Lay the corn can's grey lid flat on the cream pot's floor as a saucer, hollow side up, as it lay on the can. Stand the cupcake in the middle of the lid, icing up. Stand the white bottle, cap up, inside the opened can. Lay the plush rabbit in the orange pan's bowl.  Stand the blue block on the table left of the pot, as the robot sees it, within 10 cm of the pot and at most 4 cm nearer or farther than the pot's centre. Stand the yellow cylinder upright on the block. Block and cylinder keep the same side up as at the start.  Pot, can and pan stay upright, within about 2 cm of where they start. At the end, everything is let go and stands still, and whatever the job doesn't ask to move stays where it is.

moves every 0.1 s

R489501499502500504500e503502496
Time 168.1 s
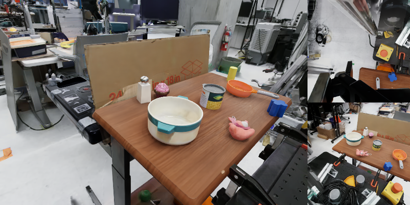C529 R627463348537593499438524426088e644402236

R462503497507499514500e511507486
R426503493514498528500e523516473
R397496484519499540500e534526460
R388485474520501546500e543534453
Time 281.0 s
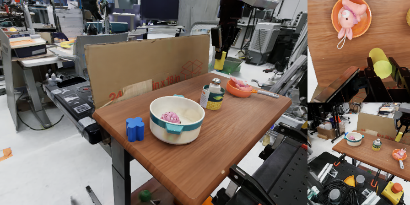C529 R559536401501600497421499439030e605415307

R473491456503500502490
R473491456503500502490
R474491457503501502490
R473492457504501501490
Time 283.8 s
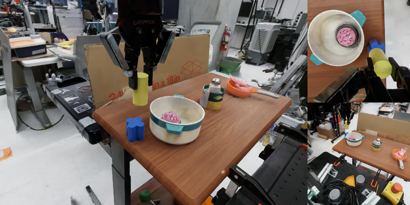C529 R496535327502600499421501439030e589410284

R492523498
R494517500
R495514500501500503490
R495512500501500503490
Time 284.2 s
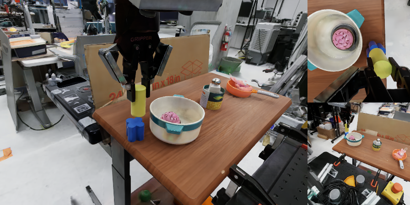C529 R495540327502600499421501439030e586412286

R496511501501500503490
R496510501501500503490
R497510501502500503490
R497510501502500503490
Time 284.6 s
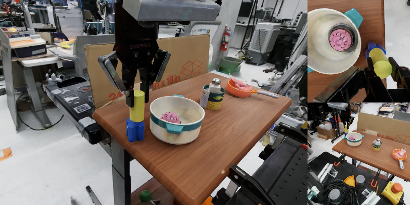C529 R494543327502600498421500439030e585413287

R498510501
R498509501
R499506501
R499503501
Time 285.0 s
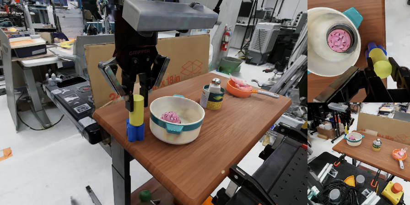C529 R494546327502600498421500439030e584414288

hold
hold
hold
R502501498
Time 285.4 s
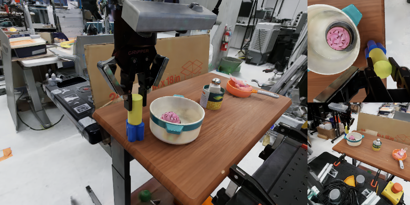C529 R493546327500600499421500439030e584414288

R506501494
R509501492
R509500493
R509500493
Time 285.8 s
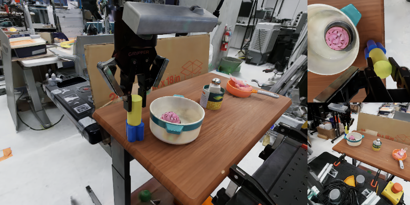C529 R493546327499600500421499439030e584414288

R509500494
R509500494
R509500494
R507500496
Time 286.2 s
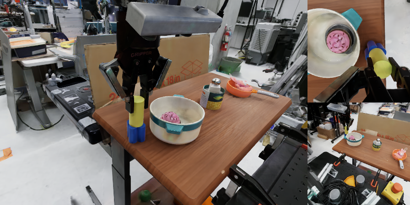C529 R495546326499600500421500439030e585413287

R505500498
hold
hold
R498500501
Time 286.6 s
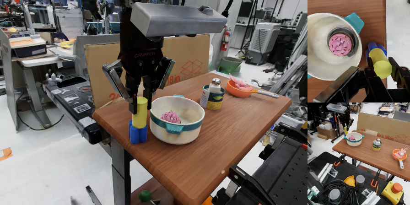C529 R496546325500600500421500439030e586413286

R498500501
R498500501
R498500501
R498500501
R498500501
R498500501
R498500501
R498500501
R498500501
R498500501
R498500501
R498500501
R498500501
R498500500
R498500500
R497500500
R497500500499500500532
R498500500499500500532
R499500499499500500532
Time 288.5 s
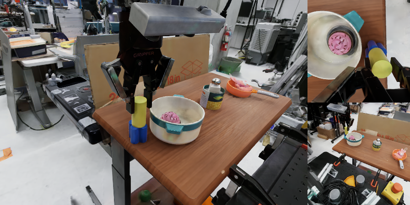C529 R496546326499600500420500439042e585413287

R500500499500500499525
R501500499500500499515
R501499499500500499506
hold
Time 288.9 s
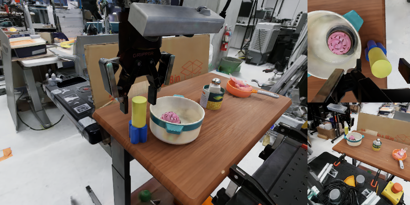C529 R495546326499600500420499439062e585413287

R501499499
R501499498
R501499499
R501500499
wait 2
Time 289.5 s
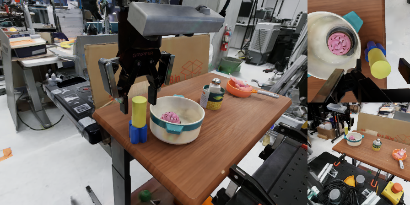C529 R495546325500600500421500439062e585413287

R502491500
R502481500
R502467500
R502455499
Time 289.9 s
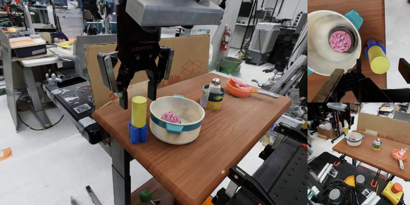C529 R495542326501600500420501439062e586412286

R502447498
R503444497
R504446497
R505449497
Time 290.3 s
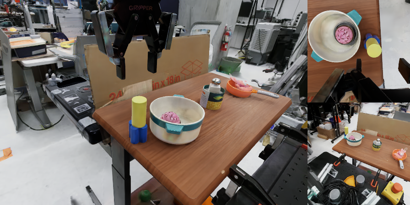C529 R494527326501600501420501440062e591408282

R505460497
R505469497
R505481497
R504490498
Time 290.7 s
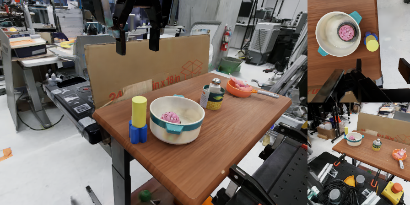C529 R495518326501600501420501441062e595406279

R504496498
R503497498
R503497498
R503497498
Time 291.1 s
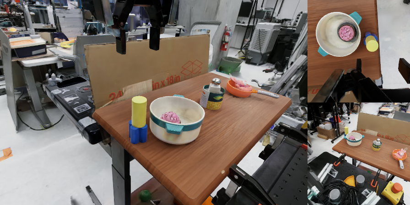C529 R495518326501600501420501440062e595405279

R503497499
R504498500
R504498500
R503499500
